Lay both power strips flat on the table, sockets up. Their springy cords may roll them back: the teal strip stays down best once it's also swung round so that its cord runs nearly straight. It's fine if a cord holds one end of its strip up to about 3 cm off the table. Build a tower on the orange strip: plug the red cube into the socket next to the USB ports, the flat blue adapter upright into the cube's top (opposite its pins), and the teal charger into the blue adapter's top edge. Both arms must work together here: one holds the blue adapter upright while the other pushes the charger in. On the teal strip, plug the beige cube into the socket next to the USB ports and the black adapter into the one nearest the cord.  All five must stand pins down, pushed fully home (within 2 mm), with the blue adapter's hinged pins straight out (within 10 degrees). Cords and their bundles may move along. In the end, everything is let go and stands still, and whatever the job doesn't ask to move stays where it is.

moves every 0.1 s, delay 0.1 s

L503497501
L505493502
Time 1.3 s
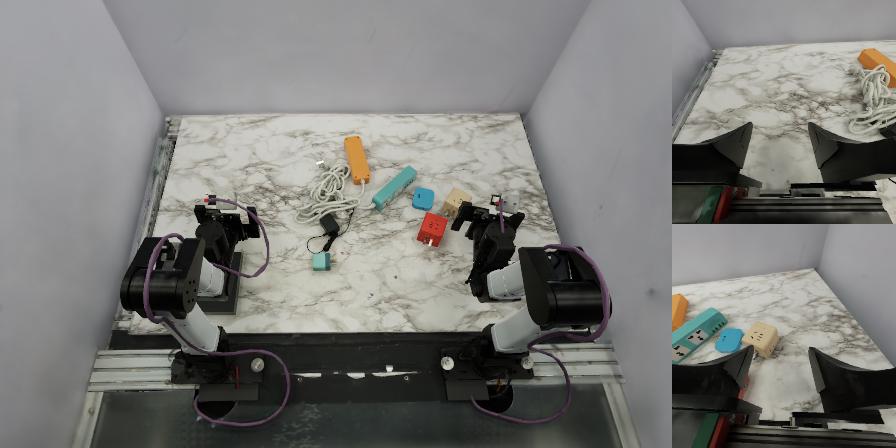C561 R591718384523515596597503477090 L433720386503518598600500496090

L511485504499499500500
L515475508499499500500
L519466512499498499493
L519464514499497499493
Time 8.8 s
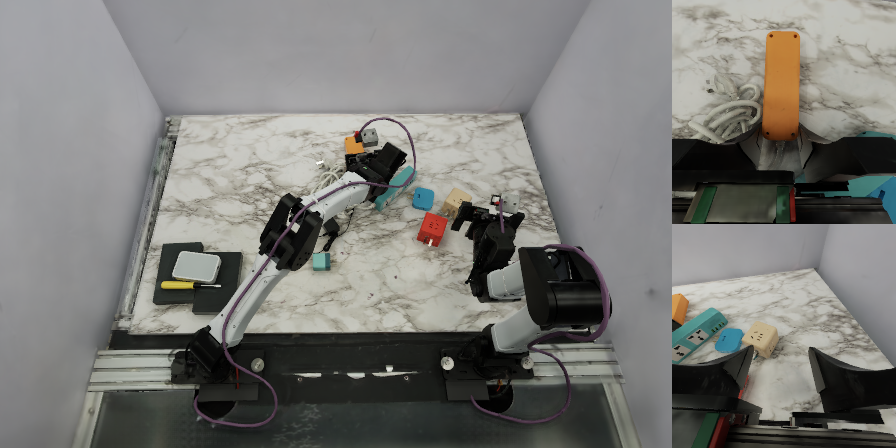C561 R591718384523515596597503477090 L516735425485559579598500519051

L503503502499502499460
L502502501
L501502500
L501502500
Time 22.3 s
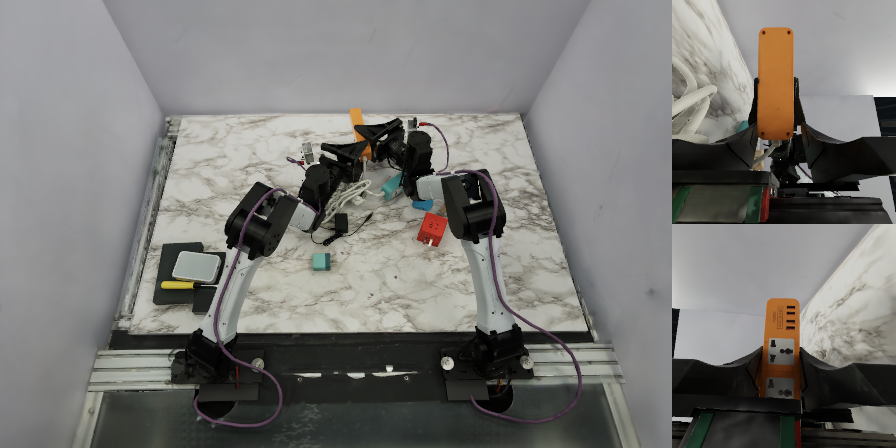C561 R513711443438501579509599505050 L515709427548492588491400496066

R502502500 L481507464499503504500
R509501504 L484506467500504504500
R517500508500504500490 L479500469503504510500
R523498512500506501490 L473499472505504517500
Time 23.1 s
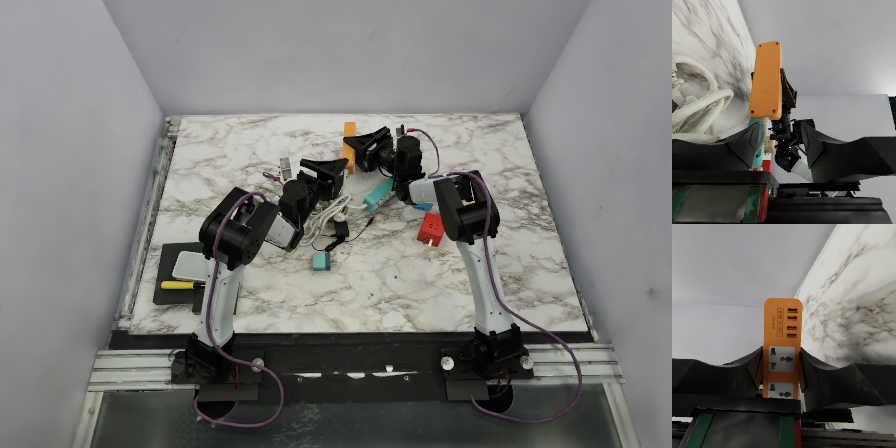C561 R507719439433510574514599500050 L500712412545505589508400501067

R530482516506514485490 L464482475511507532500
R530476516507515481490 L459481479512506533500
R529465517510515479490 L452486485512503535500
R529456521513517477490 L445492487511500537500
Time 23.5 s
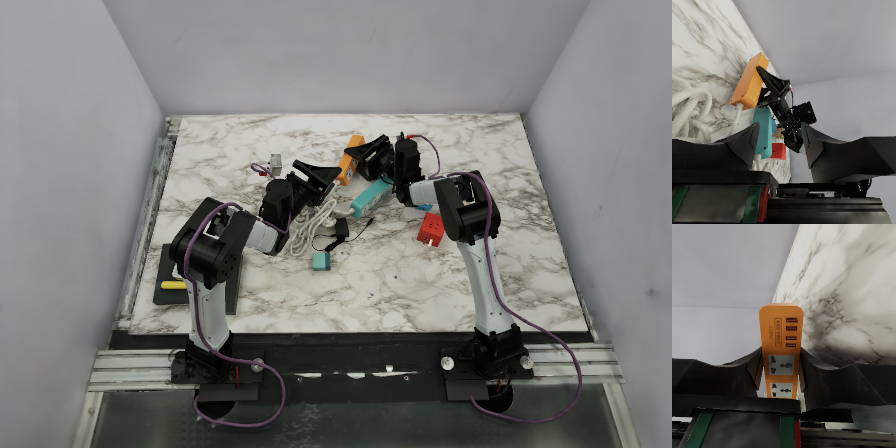C561 R508729436437526573531595492050 L493705402551510585530405493067

R535459525515519474490 L443496486510499538500
R543471529514522472490 L442500484509499539500
R551480532513524470490 L441505482507499539500
R557484536513526468490 L441508481505498539500
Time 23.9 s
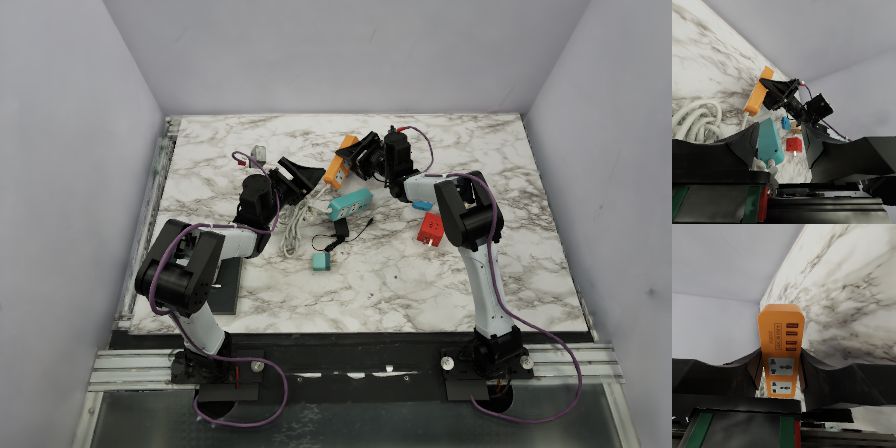C561 R507726435447535577549587495050 L480702396548518586555418486067

R549483528511521469490 L444497485509499537500
R523477513508512471490 L447473493517500535500
R501485498503504472490 L446462496521501534500
R494491493501502472490 L445462497521500534500
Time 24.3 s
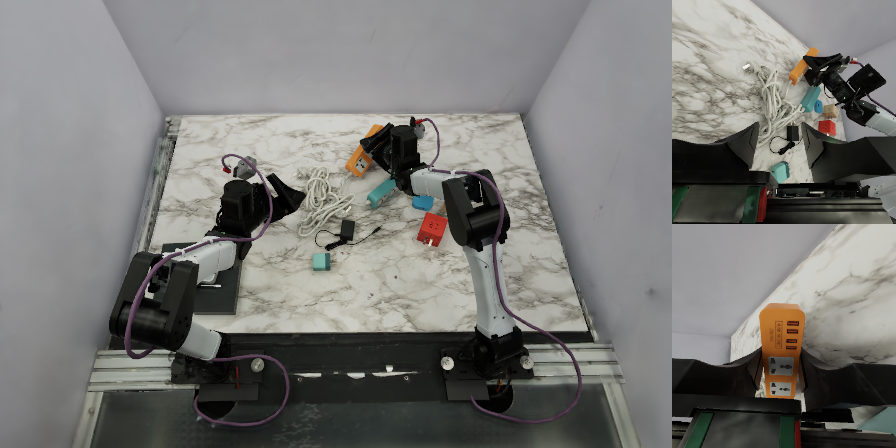C561 R524726445479539590569571485050 L467707387542535583577437488068

R494496491499502472490 L445465496520500534500
R495502489497502471490 L445467495519500535500
R499507489495502470490 L445467495519501535500
R502513489494502470490 L445466495519501535500
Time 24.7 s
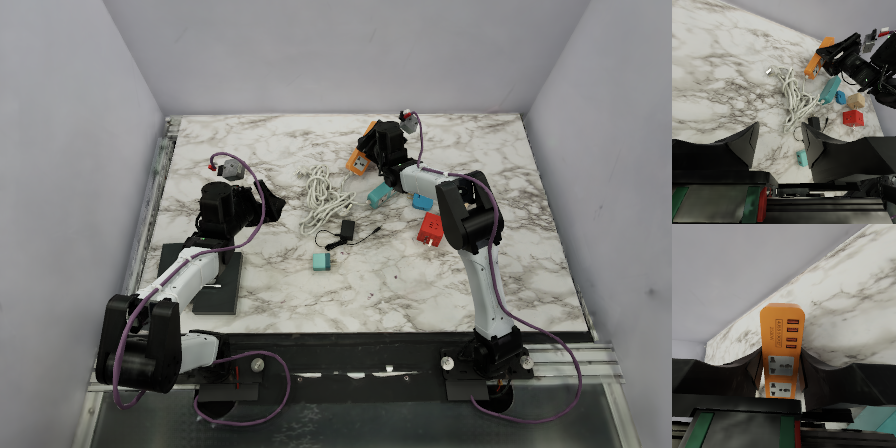C561 R523724445494541591583553481050 L455703381535540585590460482068

R502517489494502472490 L448466496518501533500
R499519490494501477490 L457469500517500528500
R497525490493500477490 L463469502516500525500
R497530489491500475490 L467470504516500522500
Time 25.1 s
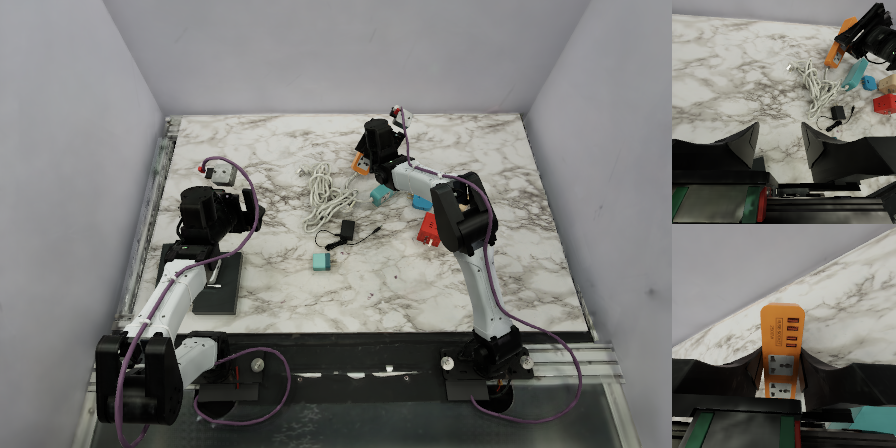C561 R526723445509541591590535475050 L445702376528543586596482478068

R496531489490499478490 L471469507515500519500
R496535487488498479490 L476468511516499514500
R496537486487498481490 L481468514515499511500
R495539485487497482490 L484467516516498509500
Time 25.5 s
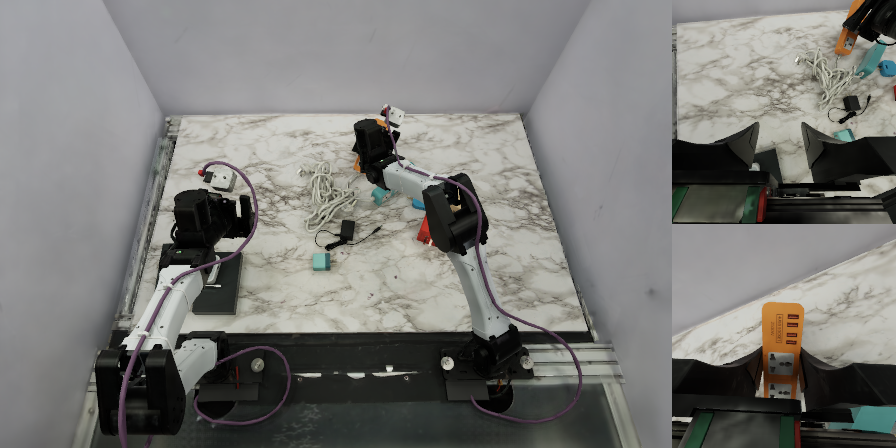C561 R526724446520539590593522470050 L442702374526545585597490476068

R494540485486497483490 L484466516516498508500
R493539483486496485490 L484465517516498507500
R491539484486501488490 L484465517516497507500
R489539483486505490490 L486465516515498506500
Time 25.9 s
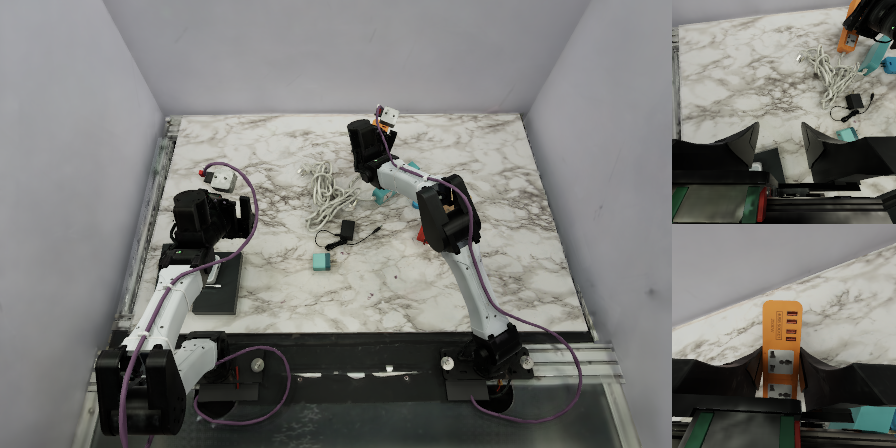C561 R527726446527539588593512466050 L440702374524546586597493476068

R487537483487506492490 L491466516515499505500
R486535482488506495490 L494469515513499503500
R485532481489502498490 L497474513511499502500
R484530481489499500490 L498481510508499501500
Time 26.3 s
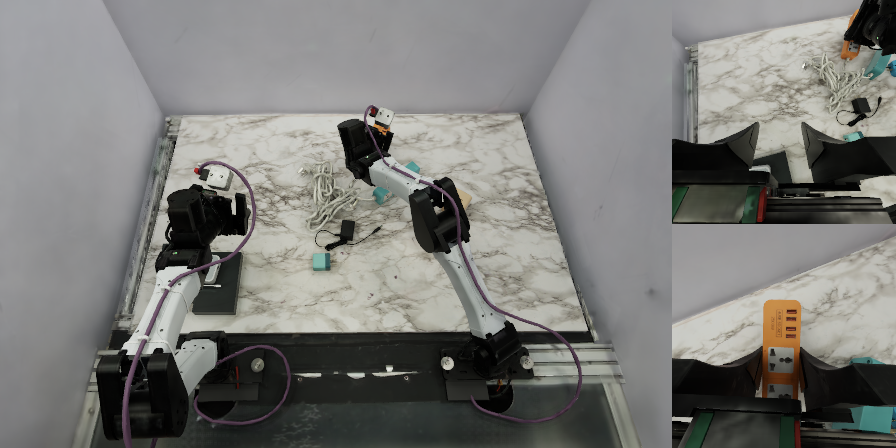C561 R528729447540539583589505455050 L438697377523538589597499476068

R483528482490496500490 L499489506504499500500
R481527483490495501490 L500497502
R480525485491494501490
R480525486491493501490 L500503499
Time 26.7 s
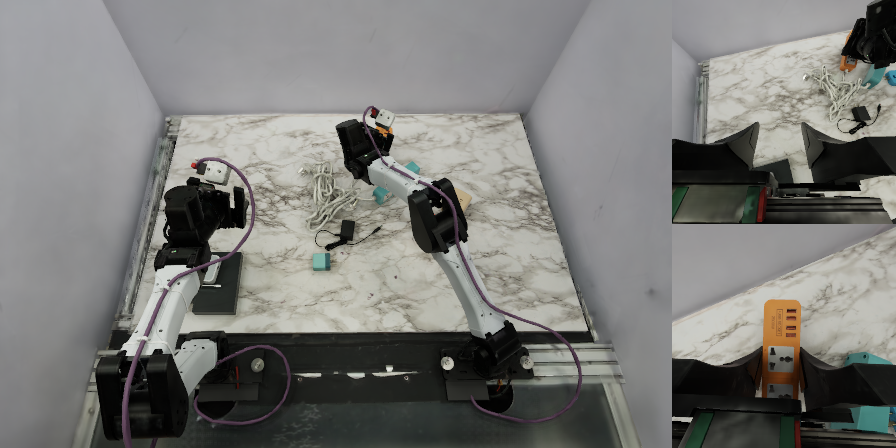C561 R529730446542540581588504452050 L438693378522534591597501476068

R482524487492494501490 L500504499
R483521488493494501490 L501504499
R485516491495494501490 L501504499
R490509495496495501490 L501504499
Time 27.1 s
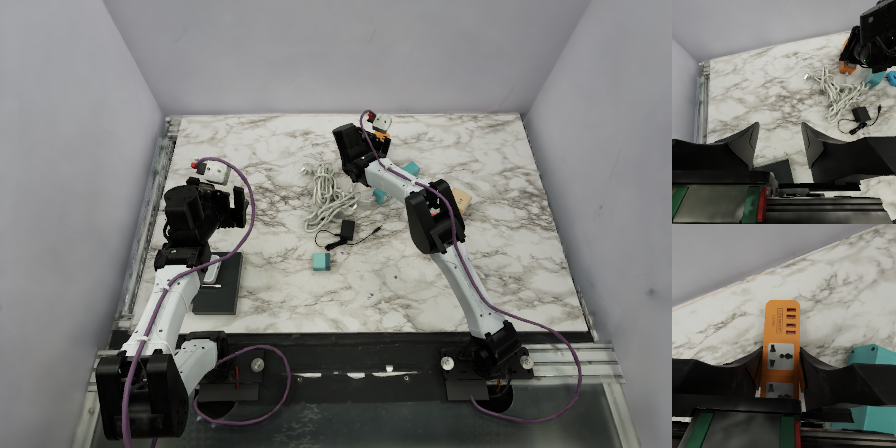C561 R526734443540545580589501455050 L437693378522534591597501476068

R495504498498497501490 L500504499
L500504499
R502499501 L500504499
R503498501 L501504499
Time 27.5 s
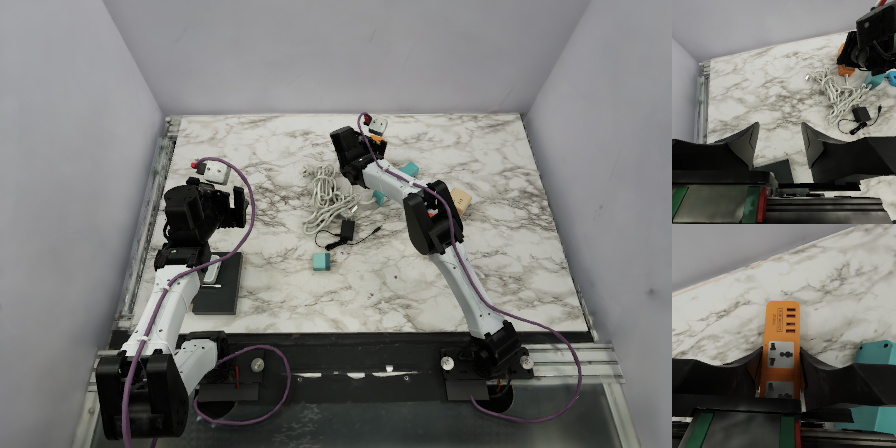C561 R524736442537547580591501458050 L437693378522534591597501476068

R503498501 L501503498
R503498501 L500503498
R503498501 L500502499
R502498501 L500502499
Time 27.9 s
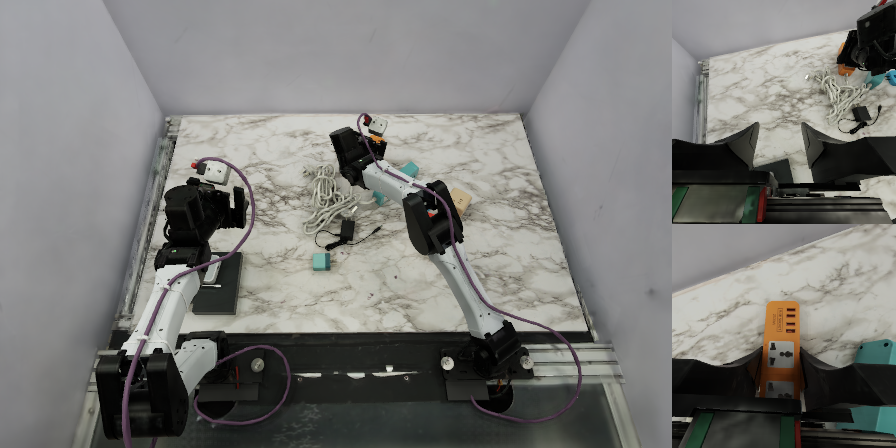C561 R524736442537546580590502457050 L437694378522535591597501476068

R502498501
R501498500
hold
hold
hold
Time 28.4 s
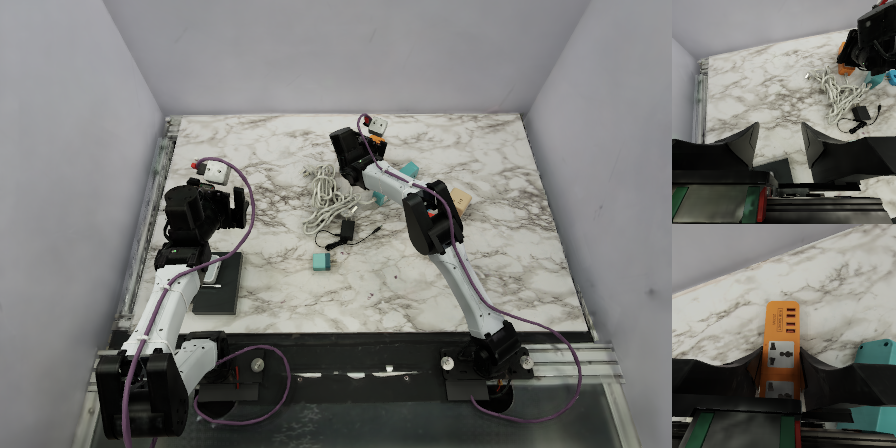C561 R524736442537546581590502457050 L437694378522535591597500476068

hold
R500499500500500500514
R500500500
hold
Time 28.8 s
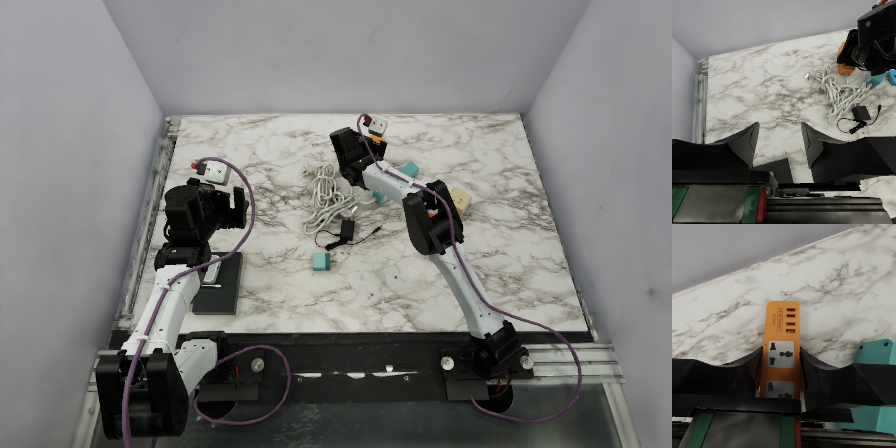C561 R523736443536546581591503458061 L437694378522535591597500476068

R502501499500501499492
R503501499500501499490
R503501500500501499492
hold
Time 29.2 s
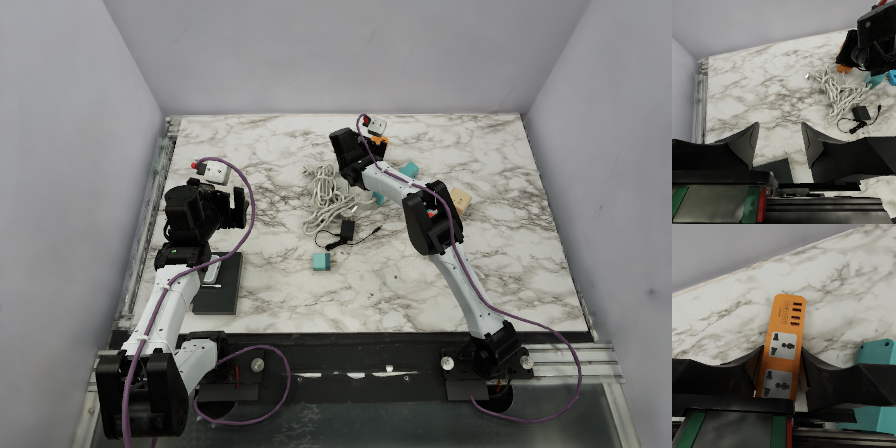C561 R524736442537546581591502458054 L437694378522535591597500476068

hold
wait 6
R501500500500500500506
R501500500500500500506
R501500500500500500505
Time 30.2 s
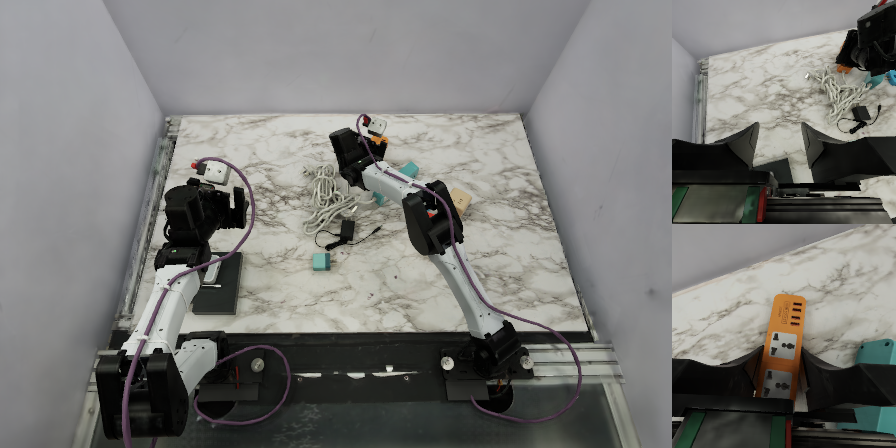C561 R523736442536546581591502458059 L437694378522535591597500476068

R502501500
R502501499
R502501500
R502501500500501500517
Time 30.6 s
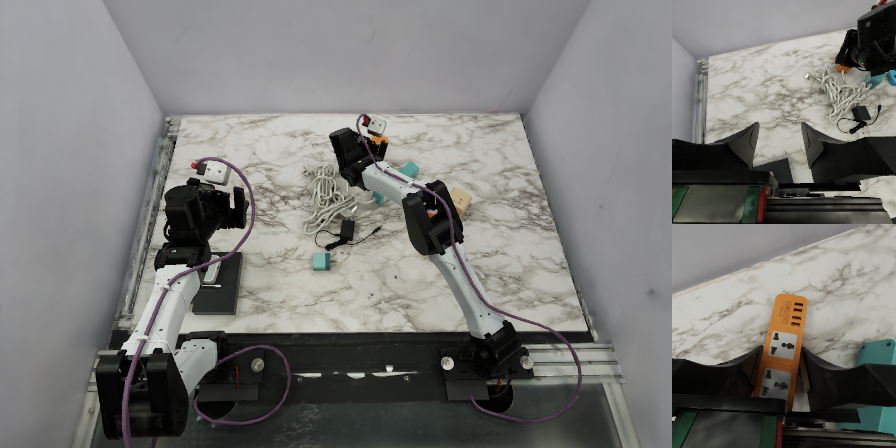C561 R523736442536546581591502458059 L437694378522535591597500476068

R502501500500501500517
R502501499499501500513
R503501499
R502501499
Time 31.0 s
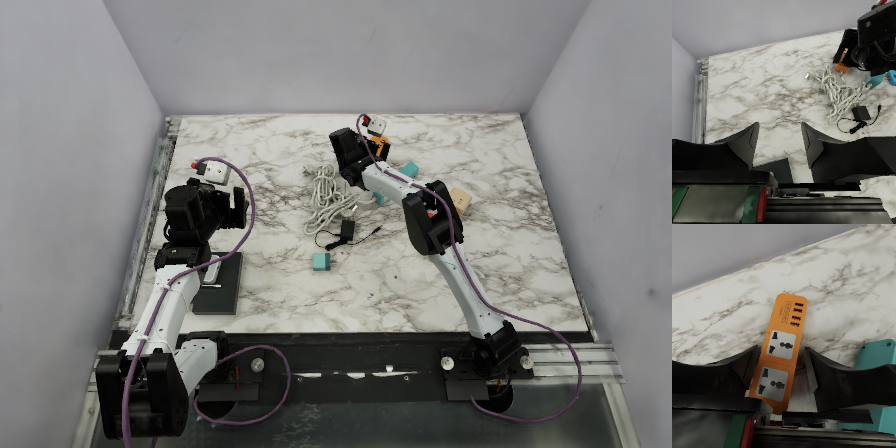C561 R523736442536546581591502458076 L437694378522535591597500476068

R502501499
R501497494500502499500
R500492488
R497487482
R493482478
R486474477
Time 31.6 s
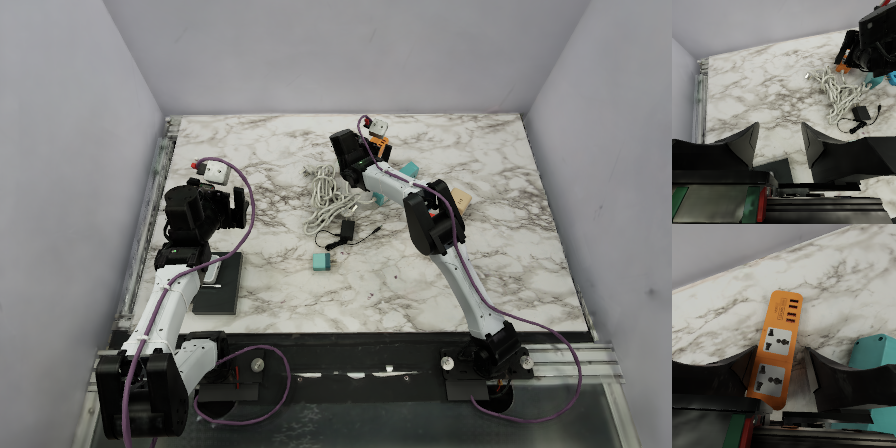C561 R525736439538547579590500457076 L437694378522535591597500476068

R483465478502499501500
R483465485503499501500
R486466492505499502500
R489467501507500503500
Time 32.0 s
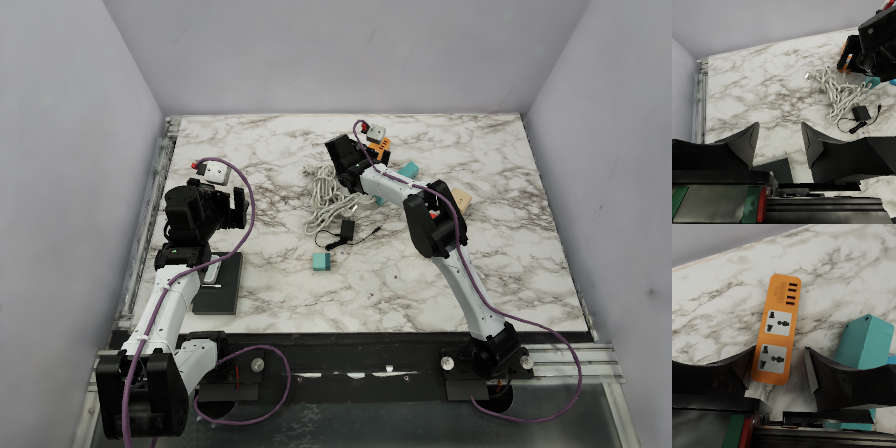C561 R522736432538551577591496458076 L437694378522535591597500476068

R490467505509500503500
R492466506509501504500
R492466507509500503500
R492467507509501503500
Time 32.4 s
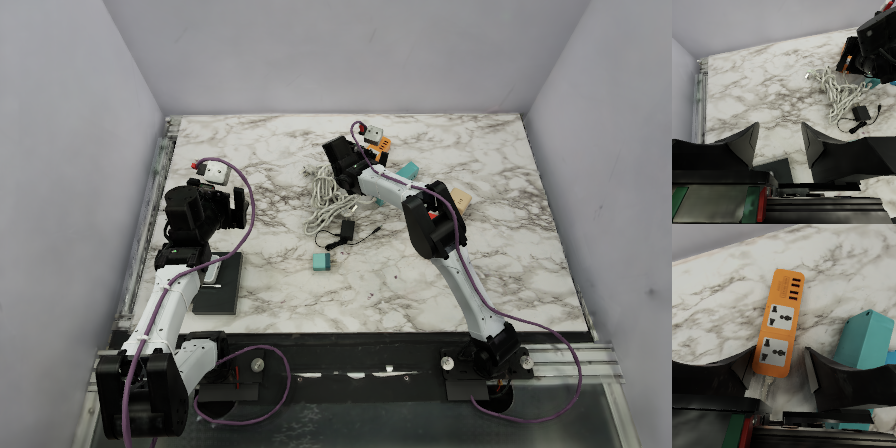C561 R522735432538551577591496458076 L437694378522535591597500476068

R494472507508501503500
R496481507506501502500
R496492505504500501500
R497499504
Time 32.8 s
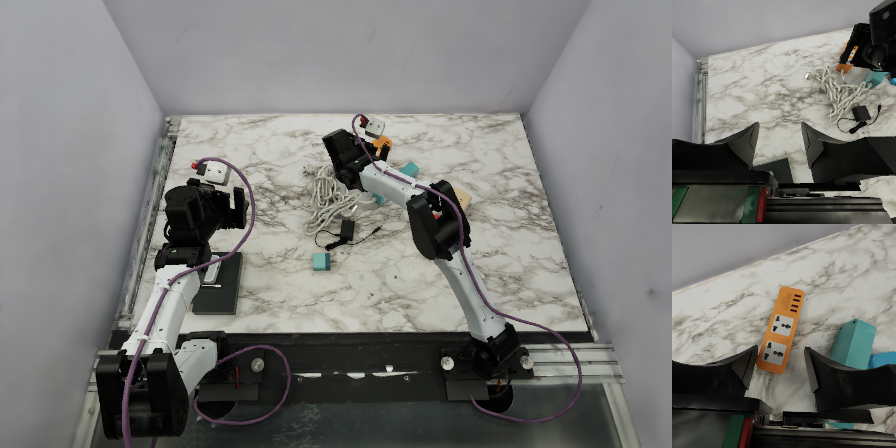C561 R521727433538547580590501457076 L437694378522535591597500476068

R497501503
R498502502
R499503501
R499503501
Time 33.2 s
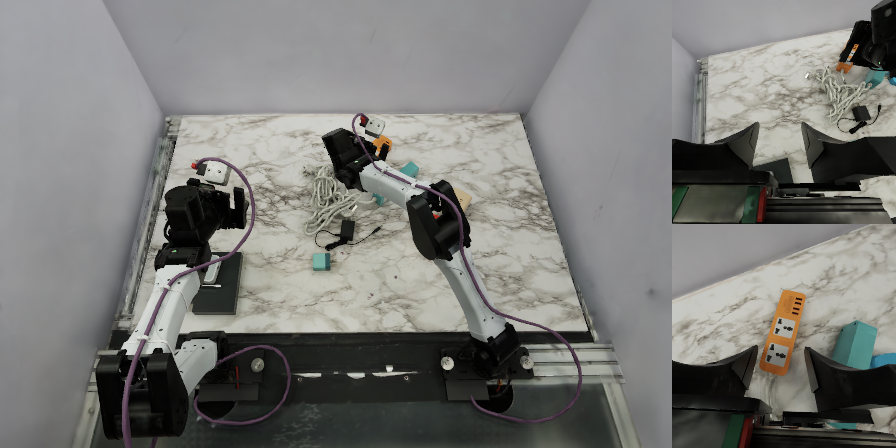C561 R521727433538546581590502457076 L437694378522535591597500476068

R499504500
R499504500
R500504500
R500504500
